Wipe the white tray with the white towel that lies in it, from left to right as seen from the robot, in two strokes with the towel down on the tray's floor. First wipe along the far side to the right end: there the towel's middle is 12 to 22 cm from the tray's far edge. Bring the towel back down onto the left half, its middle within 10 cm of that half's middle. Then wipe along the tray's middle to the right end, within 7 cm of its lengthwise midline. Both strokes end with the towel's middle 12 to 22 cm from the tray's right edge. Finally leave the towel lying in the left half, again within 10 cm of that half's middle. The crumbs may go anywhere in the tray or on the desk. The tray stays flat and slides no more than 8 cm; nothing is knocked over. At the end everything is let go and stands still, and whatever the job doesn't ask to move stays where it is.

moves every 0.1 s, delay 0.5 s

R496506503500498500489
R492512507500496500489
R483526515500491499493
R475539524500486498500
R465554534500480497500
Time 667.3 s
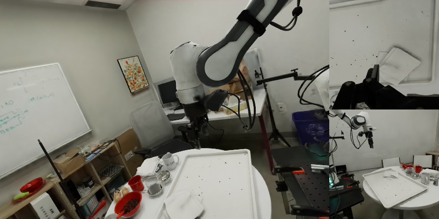C512 R510573388493599508446503416089e625469352

R456564541499476497500
R449571546499473496500
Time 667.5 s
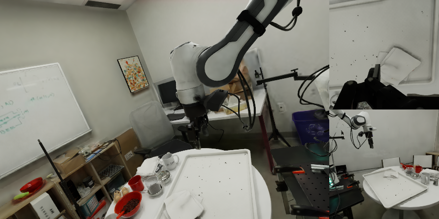C512 R510573388493599508446503416082e624469352

R446574549499470496500
R444575550500468495500
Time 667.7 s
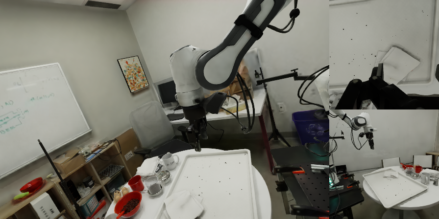C512 R509575389492599508448502415078e623469352

R443575550500467495500
R444572548500466496500
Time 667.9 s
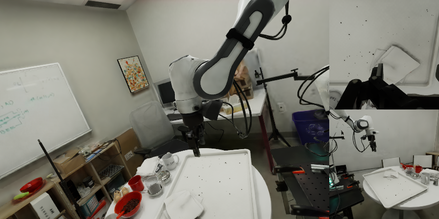C512 R505584393492599506457502410078e614469357

R445569546500466497500
R450561542499468497500
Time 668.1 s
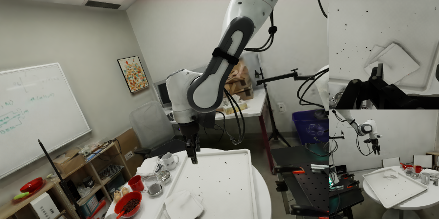C512 R499593398493600505469502405078e602470363

R454554538499470497500
R460543531499473498500
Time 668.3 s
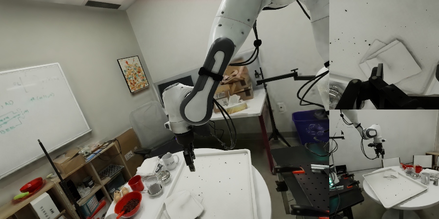C512 R493604404494600503484502401078e589474369

R467535526499476498500
R476523519499482498500
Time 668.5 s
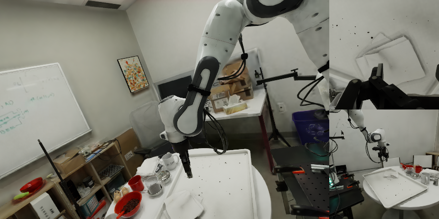C512 R486614410496600502501502400078e578480375

R482515514499486498500
R488506510500491498500
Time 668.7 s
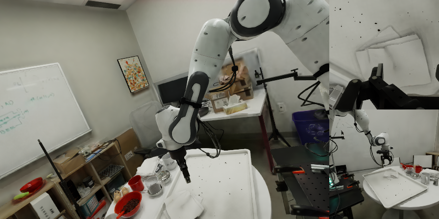C512 R481624416498600501516502401078e569487381

R492501507500494499500
R495498505500496499500
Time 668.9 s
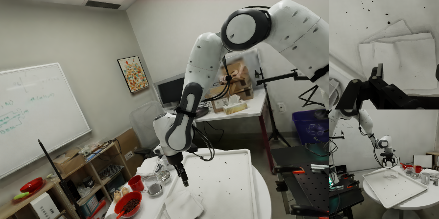C512 R476631420498600501529501404078e564493385

R497498504500497499500
R498498503
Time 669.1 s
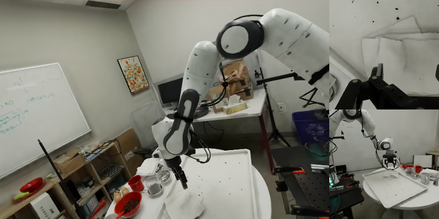C512 R473635422499600500537501407078e561498388

R499498503
R499499503
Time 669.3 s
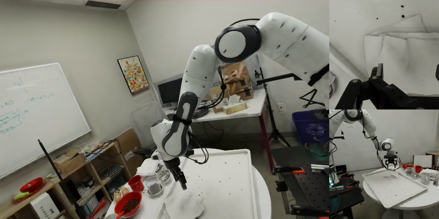C512 R471636423499600500540501408078e559500389

R499500503
R500500502
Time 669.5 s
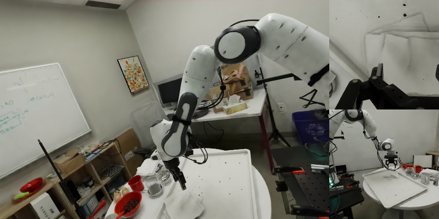C512 R470636423499600500541501409078e559500389

R500501500
hold
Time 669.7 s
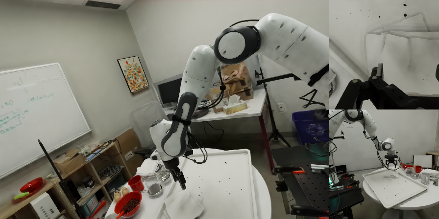C512 R470636423500600501542501409078e559500389

hold
hold
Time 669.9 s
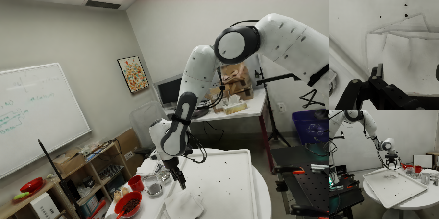C512 R470636424500600501542500409078e559500390

hold
hold
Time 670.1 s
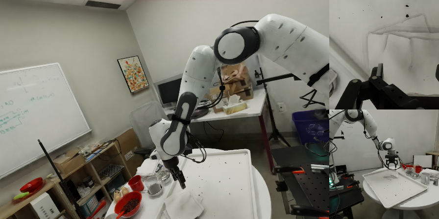C512 R470636424500600500543500410078e559500390

hold
R500506501
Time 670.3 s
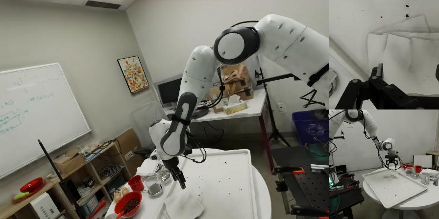C512 R470636424500600500543500410078e559501390

R500513501
R500527502
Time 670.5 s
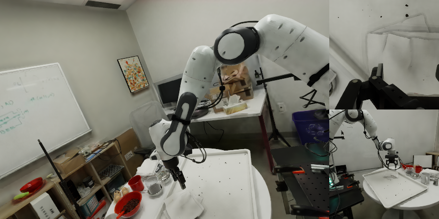C512 R470636424500600500543500410078e559501390

R500539504
R498544505
R496545506
R495539506
R494532505
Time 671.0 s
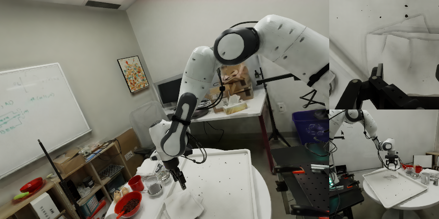C512 R471637424501600500543499410078e559501391

R494525505
R494521505
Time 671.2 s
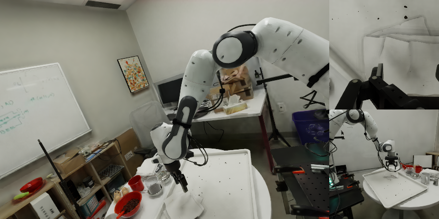C512 R471642423502600499543499410078e557504391

R495517505
R495515505
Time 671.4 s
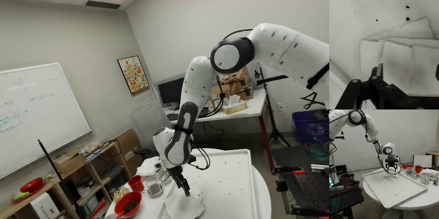C512 R472649423502600499543498410078e555508393

R495510505
R495507505
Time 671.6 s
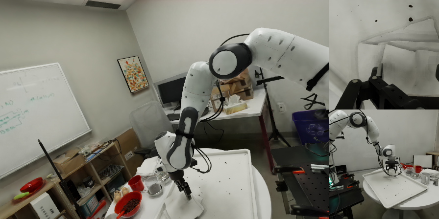C512 R472654423502600499543498410078e553511394

R496507504502500502460
R496506504502500502460
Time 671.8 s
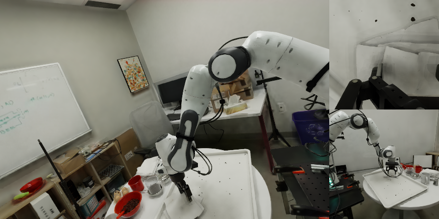C512 R472656423502600498543498410078e553513394

R497507504502500501460
R499509503501500501460
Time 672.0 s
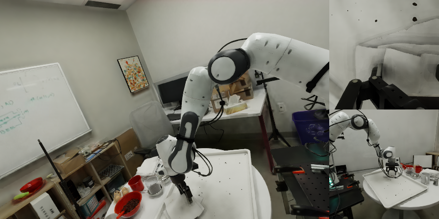C512 R471658424502600498543498410078e552514395

R500511503501500501460
R502513501501500500460
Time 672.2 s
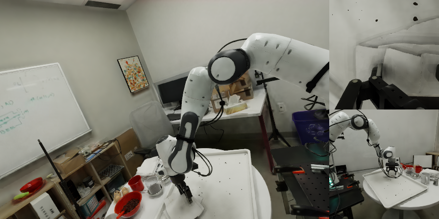C512 R471658424502600498543498410078e552514395

R504514500501500500463
R504513500501500500463
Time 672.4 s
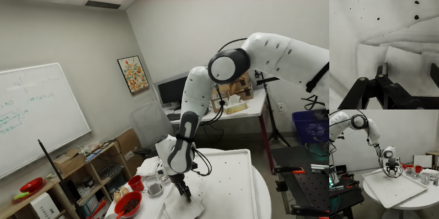C512 R470657424501600499544499410061e552514395

R504513500501500500463
R504513500
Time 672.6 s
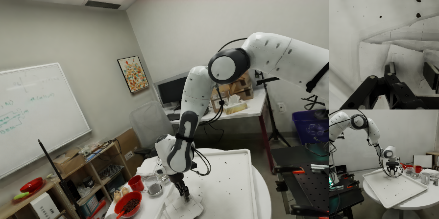C512 R470656424500600499544499410042e552514395

R504513500
R504513500
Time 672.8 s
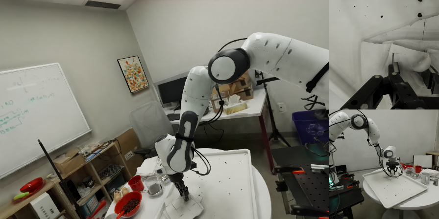C512 R469656425500600499543499410037e552514395

R504513500
R504513500
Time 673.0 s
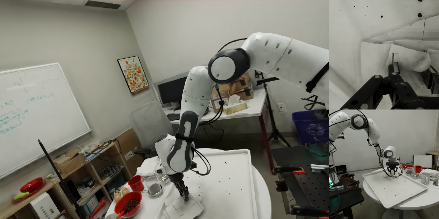C512 R469656425500600499544499410037e552514395

R504513500
R504513500
R504513500
R504513500
R504513500
R504513500
R504513500
R504502500
R504490500
R507490506501498500490
R511491512501496500490
R519492526501490500490
R527493538500485500490
R533494548500480500490
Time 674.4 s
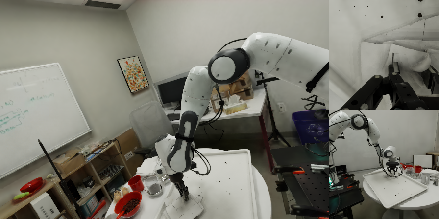C512 R469656425500600499544499410037e552514395

R536494553500477500490
R537494554499474499490
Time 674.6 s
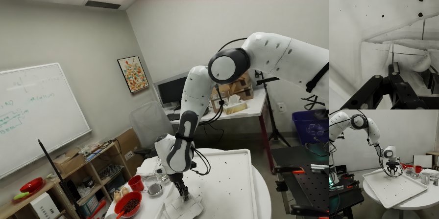C512 R469656425500600500544500410037e552514395

R536495552499472499490
R532495552499471500490
